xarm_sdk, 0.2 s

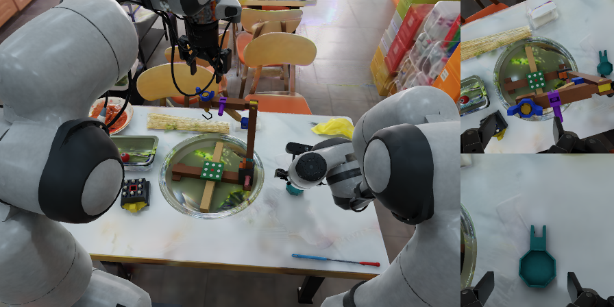R 488 -184 82, 50 -8 -86, -17 -99 -1, 89. L 555 118 446, 6 1 -100, -37 -93 -3, 74. Camera -120 -2 952, 63 5 -78, 8 -100 0
right.set_servo_cartesian([487.8, -183.6, 81.6, -179.4, -30.3, -9.9])
right.set_gripper_position(842)
left.set_servo_cartesian([555.3, 118.4, 446.4, -178.1, -2.8, -21.7])
left.set_gripper_position(701)

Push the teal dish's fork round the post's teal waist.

right.set_servo_cartesian([490.8, -190.5, 70.6, -179.7, -30.2, -10.1])
right.set_gripper_position(850)
left.set_servo_cartesian([555.1, 118.4, 446.5, -178.1, -2.9, -21.7])
left.set_gripper_position(707)
